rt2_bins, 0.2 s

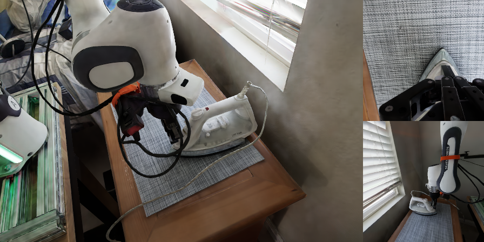R 353 -123 67, -1 0 -100, 4 100 0, 0. Camera 286 -488 538, 17 65 -74, 91 -40 -13

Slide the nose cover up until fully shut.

0 130 128 136 128 128 128 254
